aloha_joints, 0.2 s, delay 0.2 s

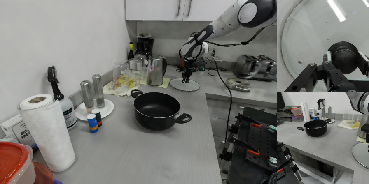R joints -30 53 -5 -80 5 134 -25, 606 -400 49, 0 0 -100, 19 98 0, 46. Camera 254 646 492, 56 -68 -48, -77 -64 1
[-0.519, 0.927, -0.086, -1.402, 0.084, 2.341, -0.437, 0.52]

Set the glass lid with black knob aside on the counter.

[-0.517, 0.922, -0.090, -1.411, 0.086, 2.345, -0.432, 0.79]
